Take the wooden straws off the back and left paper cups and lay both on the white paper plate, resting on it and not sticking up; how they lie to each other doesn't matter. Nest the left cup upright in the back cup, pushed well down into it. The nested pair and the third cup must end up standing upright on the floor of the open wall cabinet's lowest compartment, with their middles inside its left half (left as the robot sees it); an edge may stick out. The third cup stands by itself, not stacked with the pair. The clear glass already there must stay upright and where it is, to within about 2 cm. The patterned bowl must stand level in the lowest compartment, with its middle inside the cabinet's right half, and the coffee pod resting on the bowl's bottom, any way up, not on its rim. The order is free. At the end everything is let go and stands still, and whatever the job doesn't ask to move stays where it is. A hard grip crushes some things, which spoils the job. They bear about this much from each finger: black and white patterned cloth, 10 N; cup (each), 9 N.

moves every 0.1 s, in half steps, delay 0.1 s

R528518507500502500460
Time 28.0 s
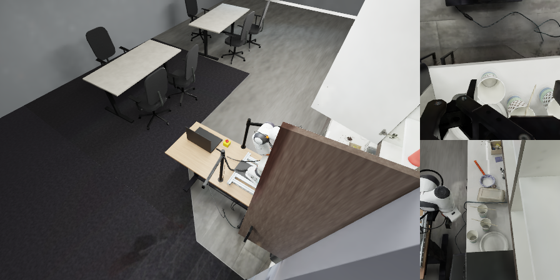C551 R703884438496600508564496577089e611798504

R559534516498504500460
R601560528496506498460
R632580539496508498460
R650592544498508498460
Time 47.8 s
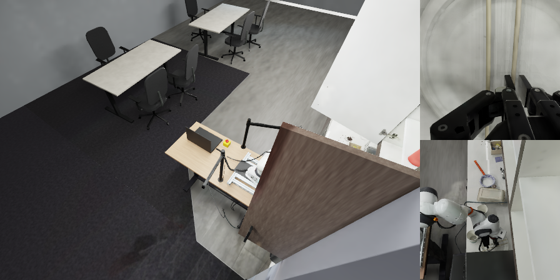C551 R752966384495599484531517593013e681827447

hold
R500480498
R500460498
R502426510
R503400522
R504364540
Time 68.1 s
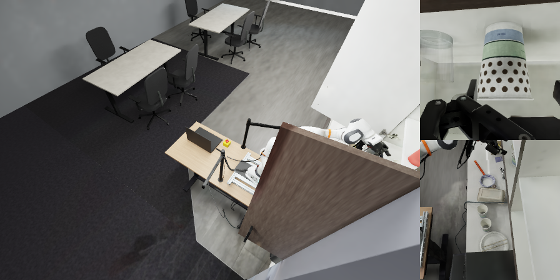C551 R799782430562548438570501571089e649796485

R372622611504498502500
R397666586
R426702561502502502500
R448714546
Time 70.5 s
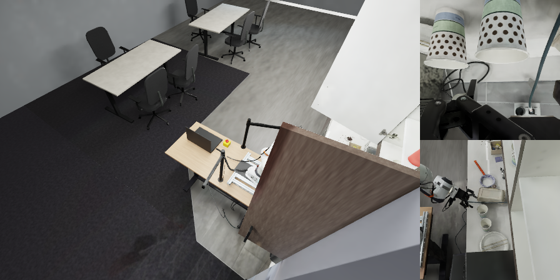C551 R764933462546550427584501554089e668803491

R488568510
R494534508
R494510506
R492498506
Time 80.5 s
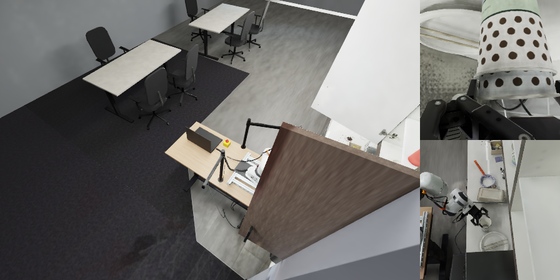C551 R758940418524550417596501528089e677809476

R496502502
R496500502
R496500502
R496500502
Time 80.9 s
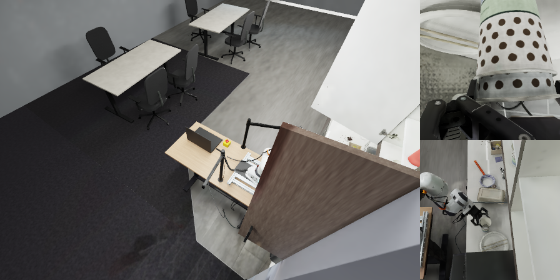C551 R759941418525550417596500528089e677810476

R496500502
R494500510
R493498518
R491504526
R489508530
R489516532
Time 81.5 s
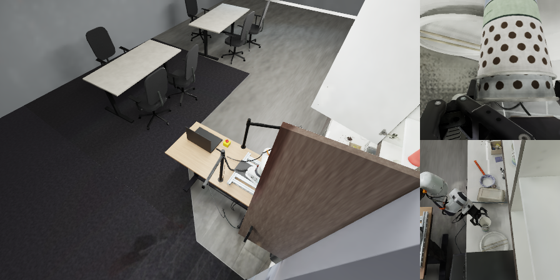C551 R758941420525550417596500529089e677810477

R489520530
R489530526
R491538524
R493544520
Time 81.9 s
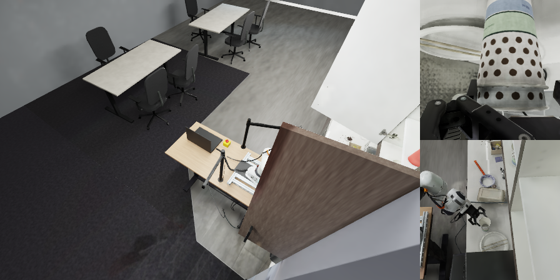C551 R756944424526549417596500530089e679810478

R495548518
R498536512e523520483
R504522508e515514483
R510510502
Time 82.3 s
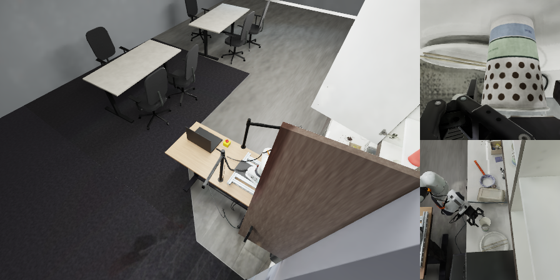C551 R754950427525549417596501529089e682813478

R510504498
R512502496
R510502496
R508504498
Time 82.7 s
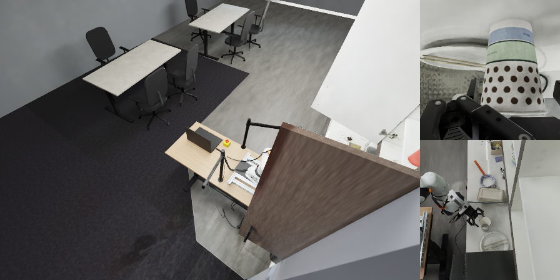C551 R755950427525549417596500529089e683813477

R506504498
R502504500
hold
hold
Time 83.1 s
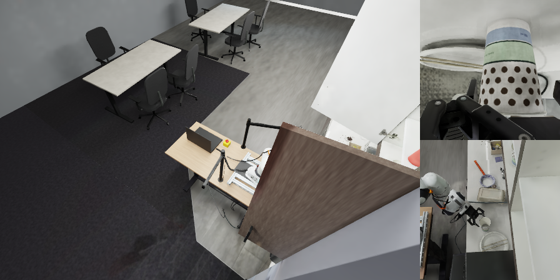C551 R756951426525550417596499528089e683814476

hold
hold
hold
R502502492
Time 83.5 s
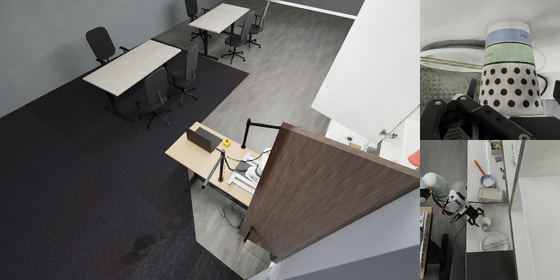C551 R756951427525550417596500528089e683814476

R501508484
R503512478
R503518472
R505520470
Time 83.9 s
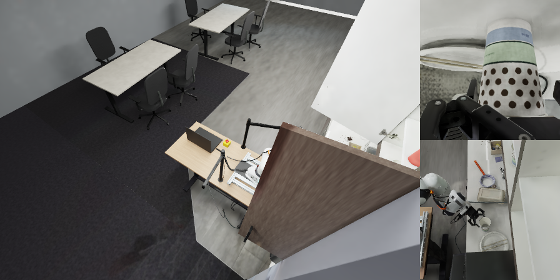C551 R756952425525550417596500529089e683815475

R505522470
R505522472
R505522472e509516474
R503518480e507512478
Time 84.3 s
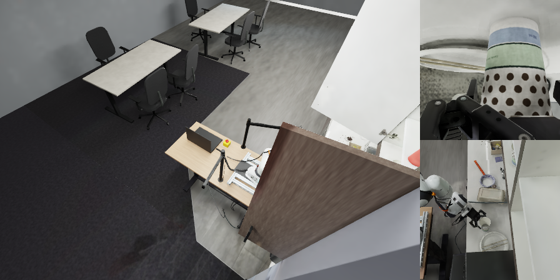C551 R756954421525549416596501529089e685817473

R502514488
R502508496
R504506504
R504504506502500498493
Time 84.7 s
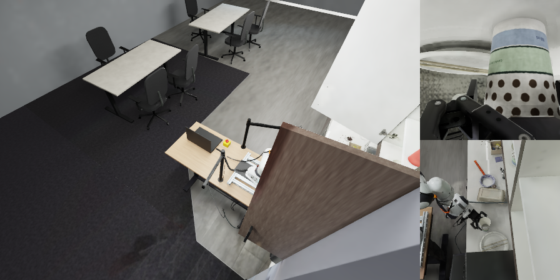C551 R757955418524549416596501528089e686818470

R502504504502502498493
R498502500502502498495
hold
hold
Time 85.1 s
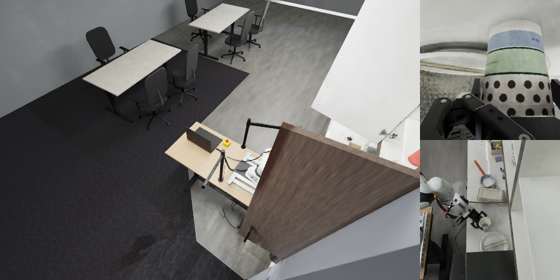C551 R757955419525550417596501529082e686818470

hold
hold
hold
hold
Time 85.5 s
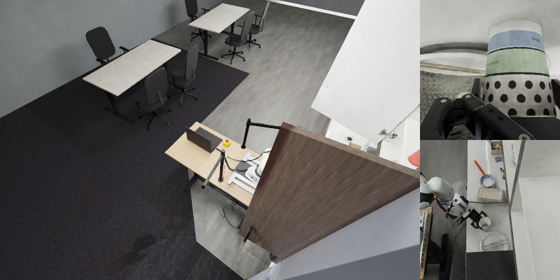C551 R757955419524550417596500528082e686818470

hold
R496488502
R492474504
R490458506
R488442506
R484408507
R484382507
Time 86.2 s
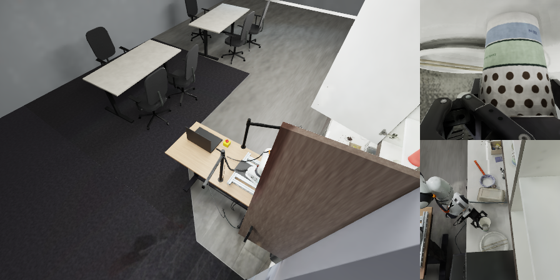C551 R758952419525550417596498528082e683816471

R482354509
R478336509
R474344511
R470362511
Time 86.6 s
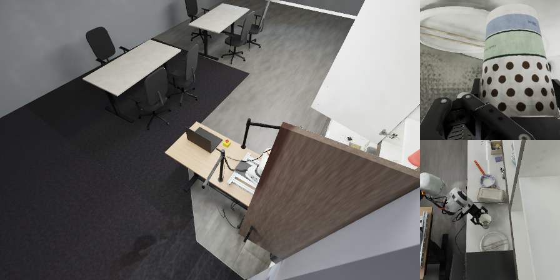C551 R759935419524550417596498527082e673807475

R470408511498498506500
R472448509500498506500
R474478507500498506500
R478492505500498506500
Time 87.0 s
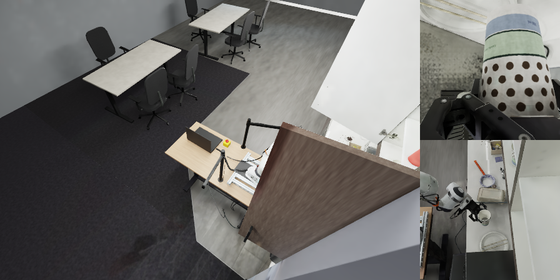C551 R757922419525550417596497528082e663801480

R482494505
R486490505
R490488504
R494488504
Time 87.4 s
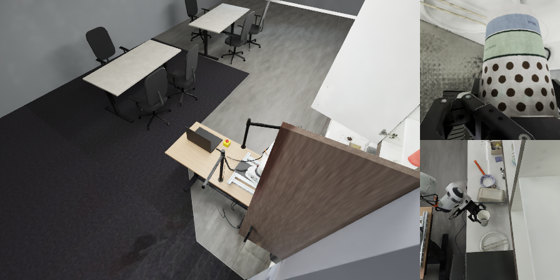C551 R756922420525550417596499528082e662801480

R496492502
R498496500
hold
hold
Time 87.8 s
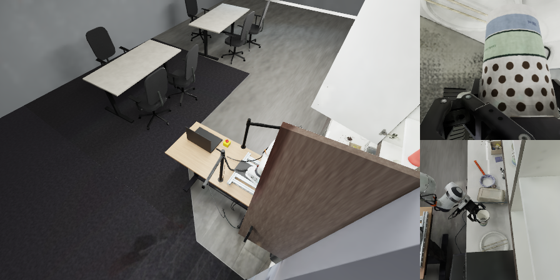C551 R755920420525550417596500528082e660800481

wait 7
R511472514500496500500
R521442525500490500500
R536392545500482500500
R544352556498476498500
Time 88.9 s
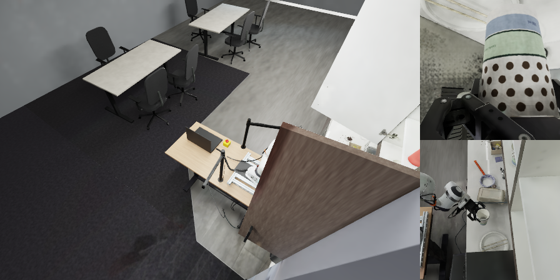C551 R756918422526551418595500531082e657799482

R545326564498474498500
R543318568496472498500
R539320568496472498500
R539326568496472498500
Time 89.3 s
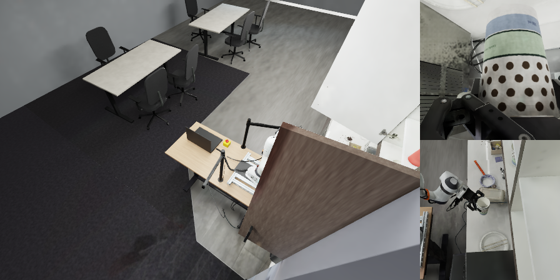C551 R765895431537551423590500543082e644795489

R539332568498472498500
R541334566498472500500
R543336564498472500500
R545336560498474500500
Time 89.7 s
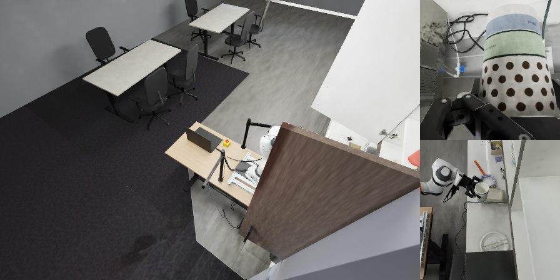C551 R771869442548551429583499556082e631794494

R544336554498474500500
R546336550498474500500
R546336544500478502500
R546338540500480502500
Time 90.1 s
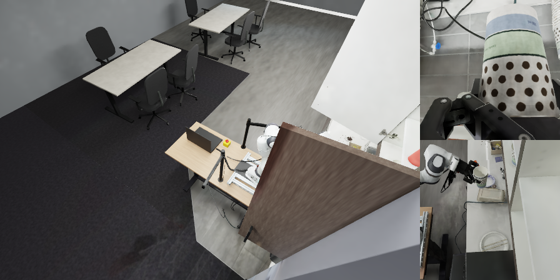C551 R778844452558550436574499567082e624795496

R548338536500482502500
R545338530498486504500
R545338526498488504500
R549340526500488506500
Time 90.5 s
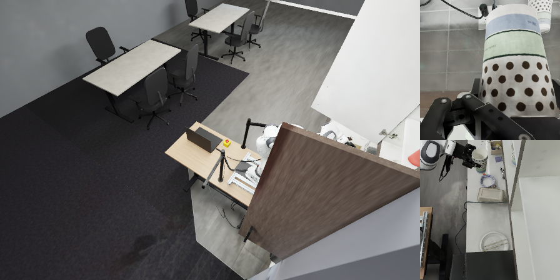C551 R783817459566548442566498575082e623795494

R557342526500486506500
R561344524502486506500
R577352513502486506500
R592360504500486508500
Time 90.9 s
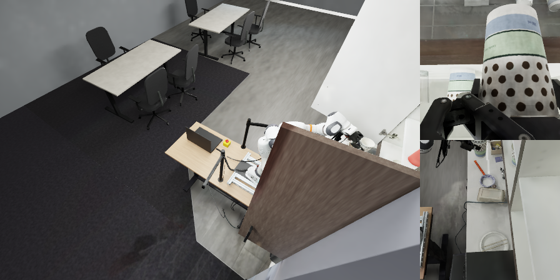C551 R787790464571548448560498580082e628794492

R617402477500490508500
R638440454500496508500
R651486434502500506500
R657512423502502506500
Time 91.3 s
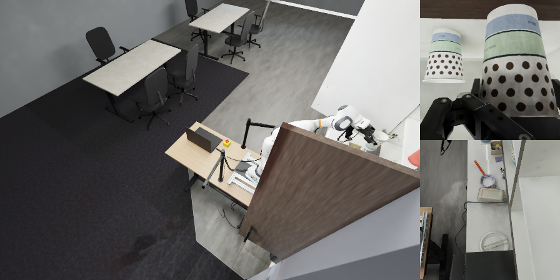C551 R799773462574548453554499584082e643795490

R655524418502504506500
R649524416
R633524422
R619526433
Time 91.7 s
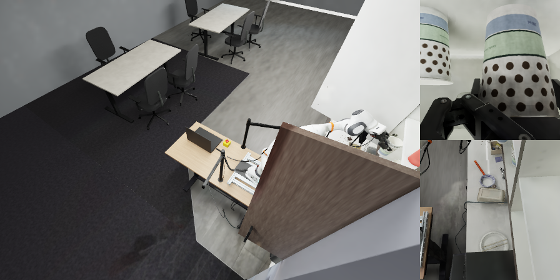C551 R818776450573550453555499584082e664802486

R588532454
R561536473
R536542489
R516542499
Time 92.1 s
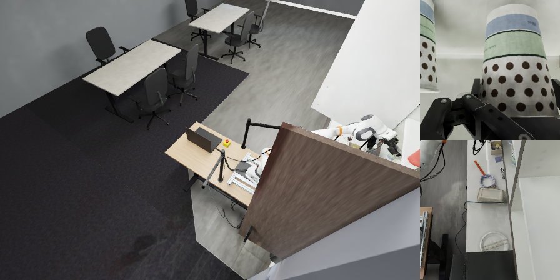C551 R830780443573550452555499583082e680811482

R506542504
R500550504
R496546500
R492538498
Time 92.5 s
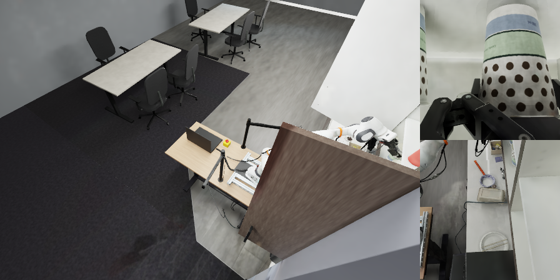C551 R832783444574549454554499584082e680811482

R490528498
R490522498
R492520498
R494520498
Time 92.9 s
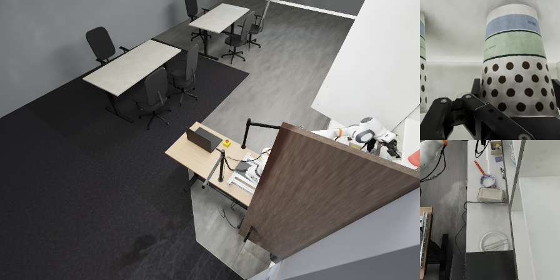C551 R832785444573550454554499584082e678809482

R496518498
R496512498
R498506500
hold
